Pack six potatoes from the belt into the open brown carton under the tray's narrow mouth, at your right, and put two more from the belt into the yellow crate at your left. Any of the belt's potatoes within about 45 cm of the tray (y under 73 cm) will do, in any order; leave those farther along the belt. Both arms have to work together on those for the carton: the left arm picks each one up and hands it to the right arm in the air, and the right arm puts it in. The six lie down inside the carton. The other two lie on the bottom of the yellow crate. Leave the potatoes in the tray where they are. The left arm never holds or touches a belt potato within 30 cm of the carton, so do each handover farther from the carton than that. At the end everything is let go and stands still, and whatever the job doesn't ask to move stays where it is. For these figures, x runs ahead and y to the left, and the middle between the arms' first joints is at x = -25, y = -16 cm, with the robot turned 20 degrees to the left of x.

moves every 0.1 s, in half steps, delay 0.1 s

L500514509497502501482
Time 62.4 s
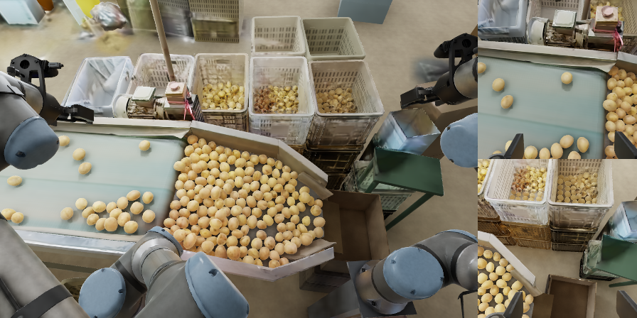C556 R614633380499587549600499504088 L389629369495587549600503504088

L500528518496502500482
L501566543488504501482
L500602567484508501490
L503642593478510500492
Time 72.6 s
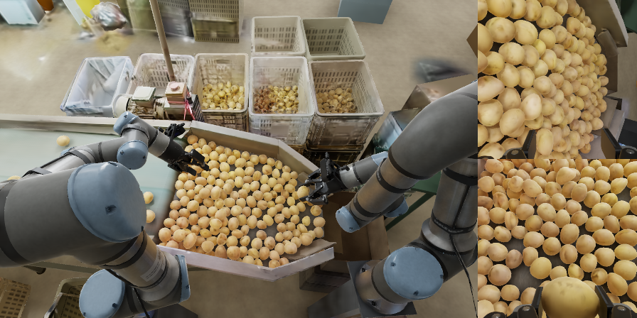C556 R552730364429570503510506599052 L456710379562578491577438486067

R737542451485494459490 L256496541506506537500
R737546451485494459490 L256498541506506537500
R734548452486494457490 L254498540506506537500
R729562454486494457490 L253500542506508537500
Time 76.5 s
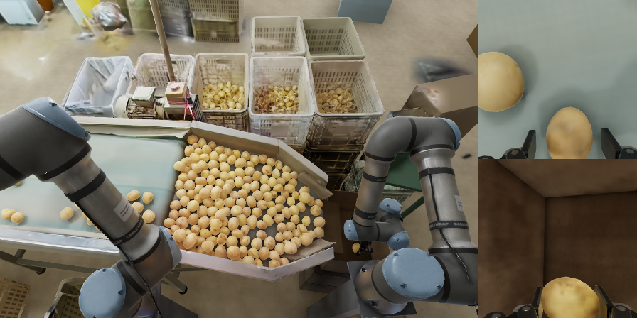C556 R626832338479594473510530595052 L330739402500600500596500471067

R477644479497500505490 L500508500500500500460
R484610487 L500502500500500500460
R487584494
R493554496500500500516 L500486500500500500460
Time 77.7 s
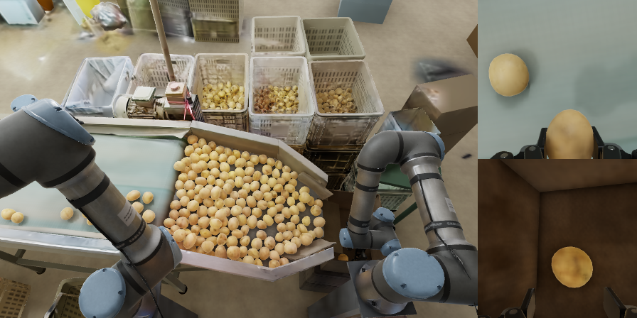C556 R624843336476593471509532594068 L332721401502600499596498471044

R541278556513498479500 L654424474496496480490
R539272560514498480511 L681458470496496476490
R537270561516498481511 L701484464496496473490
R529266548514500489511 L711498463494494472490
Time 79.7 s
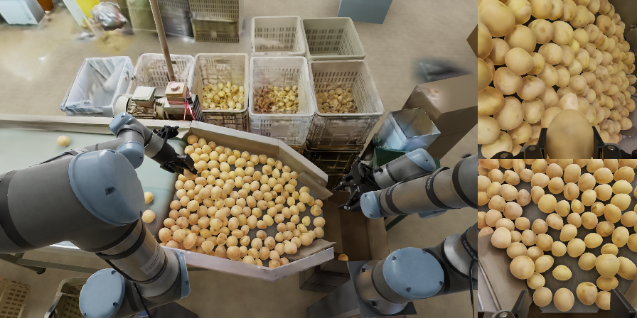C556 R578732360438578500510508599079 L452718380556583492581444485044

R261436530512504551500 L717514459493494470490
R261436530513502549500 L717514459493494470490
R261438530513502549500 L716514458493494470490
R274442528512502547500 L701514460494496472490
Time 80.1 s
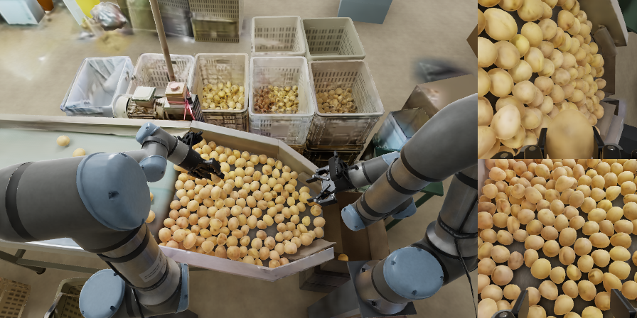C556 R549725365423564506511504599079 L478720376566575491574434488044

R287446528512504544500 L684512463495496475490
R329456520509502536500 L648510469495498479490
R365466515508502529500 L614506474496498485490
R412478510504502520500 L574504481498498490490
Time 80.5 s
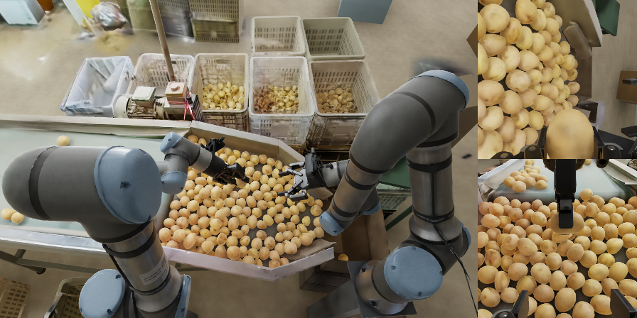C556 R524718368413549510512501599079 L500722372573567491567426491044

R448488505503502513500 L546502489499498493490
R472494502501500507500 L525500495
R487498500 L513500497
R493500501 L505498498
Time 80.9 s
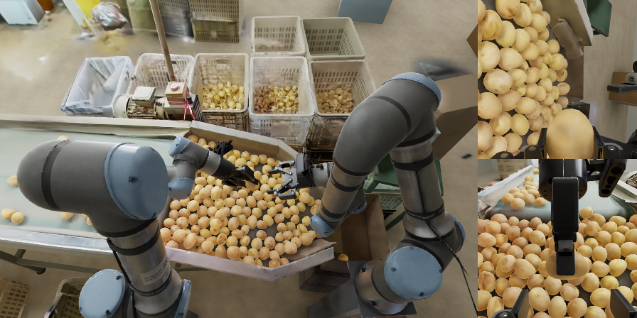C556 R516716369410543511512500599079 L507722371576565491564424492044

L504498497
hold
hold
hold
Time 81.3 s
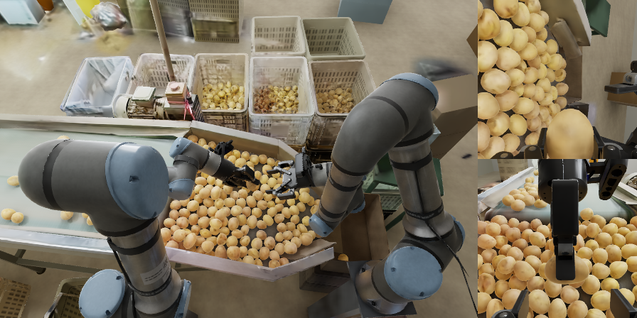C556 R515716369410542511512500599079 L507722370576564491564423492044

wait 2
R486506502
R470510503
R438520507
R411528509
R411528509
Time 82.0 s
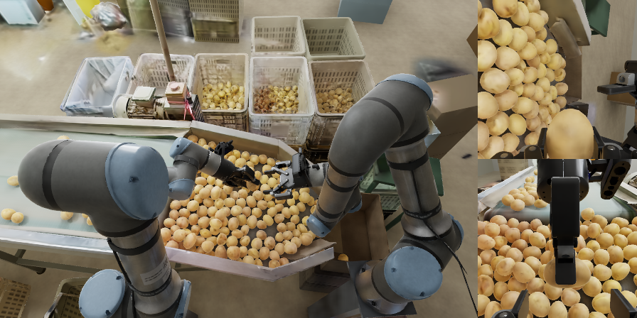C556 R512717370410542511512500599079 L507722370576564491564423493044

R418526508
R442518504500502500460
R465512503500502500460
R481506502500502500460
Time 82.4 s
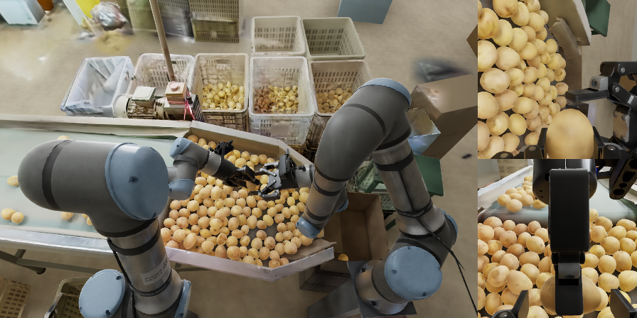C556 R502720371410542511512500599079 L507722370576564491564423492044

R493502501
R497500501500500500460 L499500502500500500520
R498500499500500500460 L499498502500500500520
R513502497499498497460 L487488503500500500520
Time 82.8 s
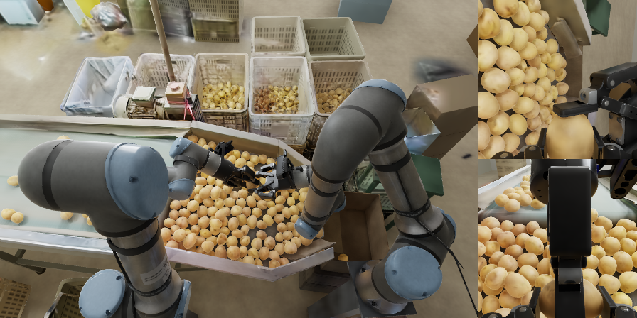C556 R501721371410542512513500599056 L507722370576564491564423492044

R529504496498498495460 L476478504500500500520
R571514493496498487490 L440452508500500500519
R611518488495498479490 L405428511
R656528484492498471490 L359426505503502508500
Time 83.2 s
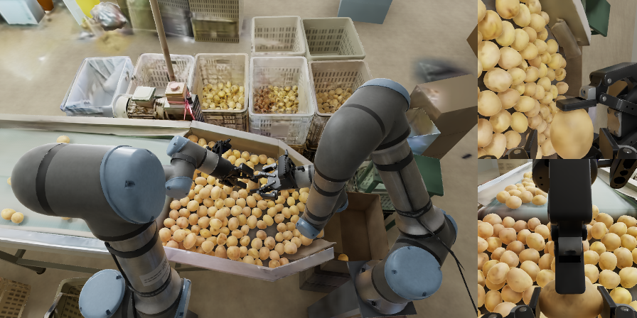C556 R504722370411545510512501599056 L504719371576564491564424492064

R690534479490496466490 L320430497504504515500
R714538475489496463490 L290450486504506522500
R729540472488496461490 L273468476506506528500
R734540470487496460490 L262482470506506532500
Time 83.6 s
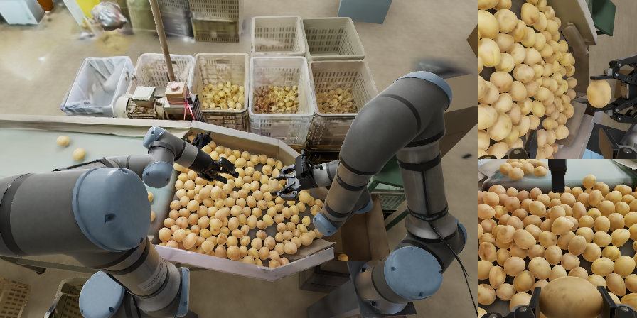C556 R525726369418557508511503599056 L484712371572569491568427491064

R737540469487496460490 L258490466507506535500
R738540467485496459490 L255494462507508535500
R739540465485496459490 L255496462506508537500
R739540465485496459490 L253498461506508537500
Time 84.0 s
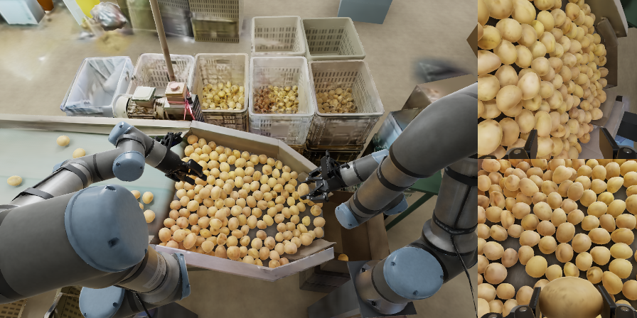C556 R553731366429570503510506599056 L455710368562578492577438487064

R740540463485494459490 L254496464506508537500
R739544465485494459490 L252496463506508537500
R737546464486494457490 L251496465506506537500
R732562466486494457490 L251496465506506537500
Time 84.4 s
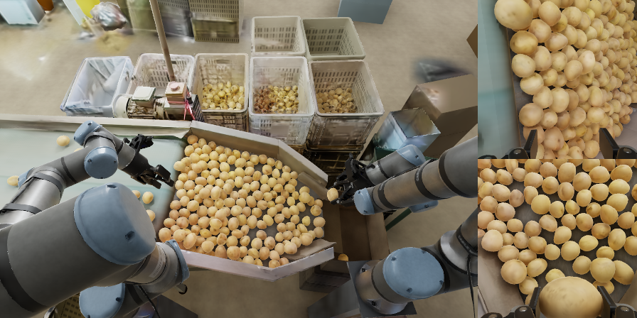C556 R582736363442582497510510599056 L426710364549587492585451482064

R726576468486494457490 L251496465508506538500
R712604470487494455490 L251496465508506538500
R699628472485494454490 L251496465508508538500
R674656475486494457490 L251496465508508538500
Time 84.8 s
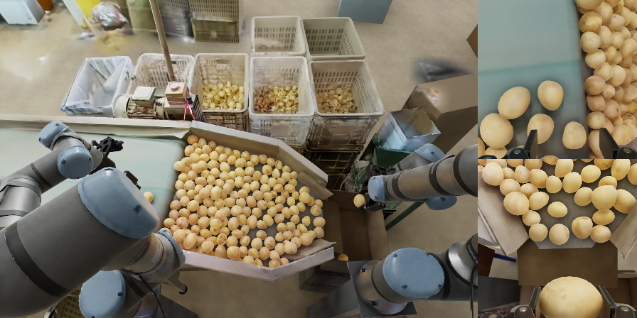C556 R609745359458591491510514599056 L396710360534594494591465478064

R651680480486496457490 L250498467506508537500
R617700485488496461490 L249498466506506537500
R591716488489496463490 L249498466506506537500
R561714490489496468490 L259504467507506535500
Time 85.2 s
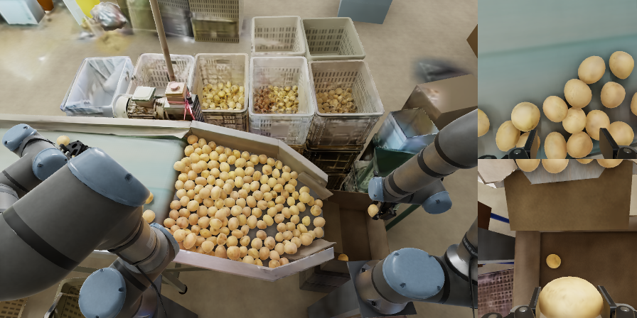C556 R627766357475596485511518598056 L367709356519598496595480475064

R539708493492498471490 L268510467507506535500
R521668493493498479490 L308538473506506528500
R512632495495498484490 L343564478504504522500
R506586496496498489490 L394576485504502515500
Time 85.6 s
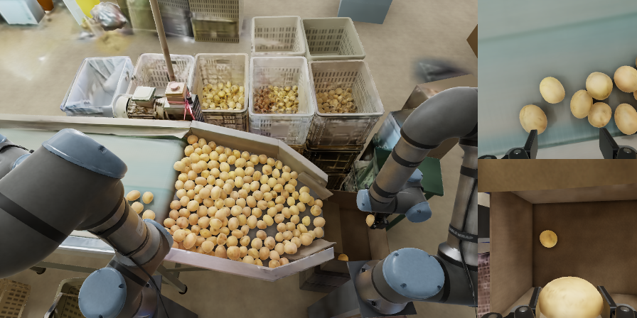C556 R633790356487597481512520597056 L339711353505600499596494472064

R504552497499500493490 L434578489502502510500
R501528498 L465562494
R500514500 L484542496
R500506500 L492524498
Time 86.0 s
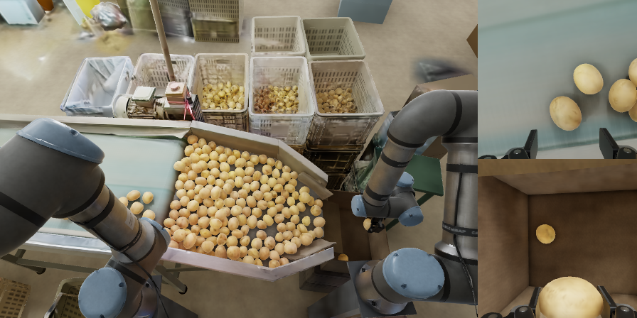C556 R634798356490598480512521597056 L329719352500600500596500471064

L496514498
L498508499
L501504498
hold
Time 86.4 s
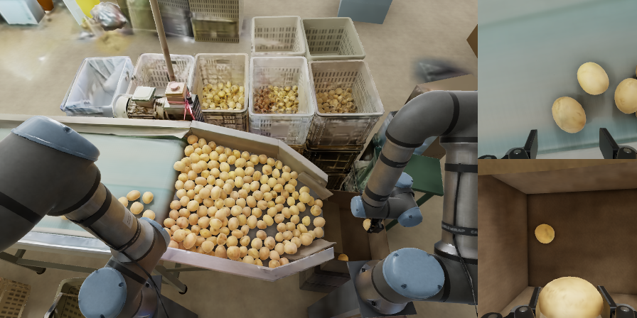C556 R634799356491598481513521597056 L328721351500600500596500471064

hold
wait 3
R498512499499500502490 L501512498500500500505
R497524501498500504490 L501524498500500500505
R491564500494500508490 L502556496500500500505
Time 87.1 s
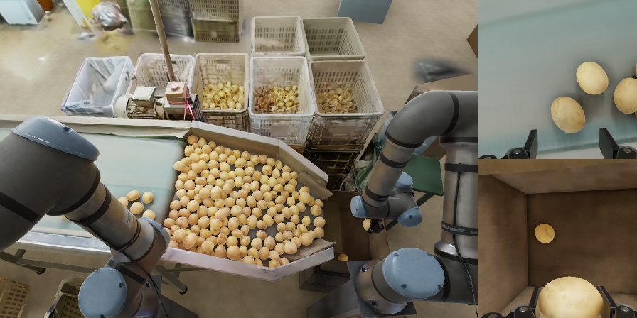C556 R634799356491598480513521597056 L329722351500600500596500471064

R486598502492500512490 L502584496500500500505
R479642501489500517490 L502594496
R475674501487502521490 L501596498
R470698501487502521490 L501582498
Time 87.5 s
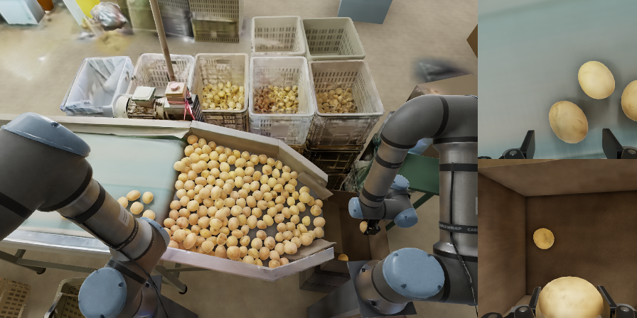C556 R632809356487596477512524596056 L329730351500600500596500471069

R469712500487502521490 L501568498
R470708498489502517490 L500546500
R472698497491500513490 L500530500
R477668497494500508490 L500516500500500500460
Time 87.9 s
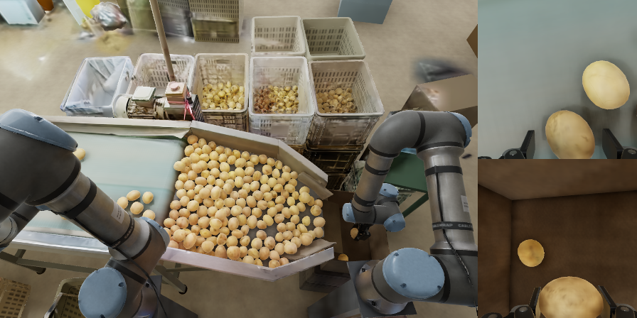C556 R629833357479594473510530595056 L329738351500600500596500471069

R481640497496500504490 L500508500500500500460
R485606499 L500504500500500500460
R487580498 L500500500
R492552498499500502516 L500488500500500500460
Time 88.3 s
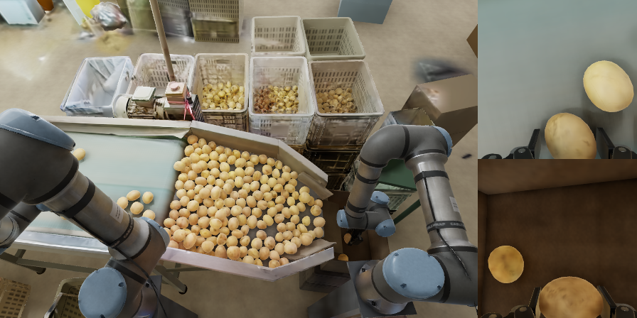C556 R626850357476593471509532594056 L329739351500600500596500471052

R494532499499500502516 L500476500500500500460
R498502499500500500516 L500440500500500500460
R503478499500500500516 L499406502500500500460
R508430497500500500514 L510368503
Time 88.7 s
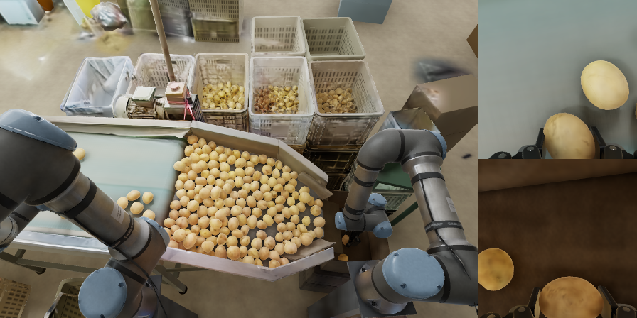C556 R626855357476592471509532594065 L329737350500600500596500471046

R515388496 L522342504499498497490
R523342498504500496500 L553346506498498495490
R529308496507500490500 L580356511498498490490
R531284496511500483500 L623392514496498485490
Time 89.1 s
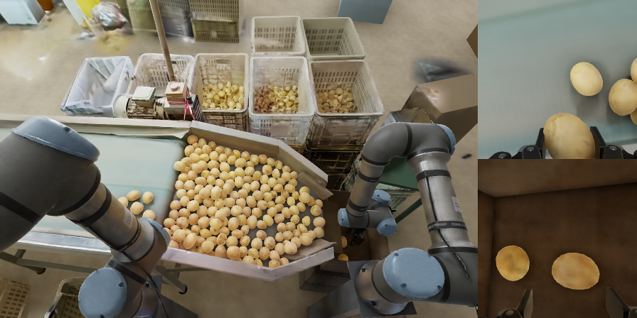C556 R627843356476593471509532594072 L332721351501600499596498471046

R533272496515498479500 L654426519496496480490
R531264496515498479500 L682458522495496475490
R530262495516498481500 L699484522496494473490
R522260496515500492500 L713500522494494472490
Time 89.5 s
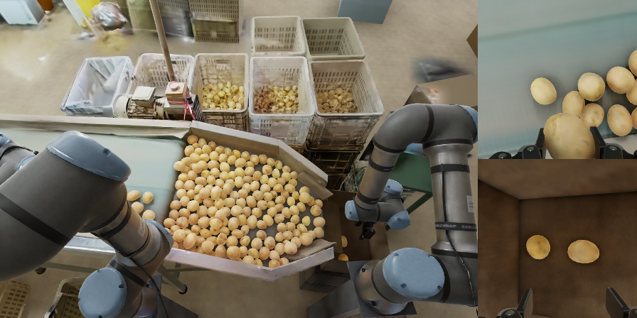C556 R631817357483596476511526596072 L348711353509600498596491473046

R516260495513502500500 L717508522495494470490
R500260496513502511500 L719512522493494470490
R488260496511502519500 L719514522493494470490
R461264498511504528500 L719516522493494470490
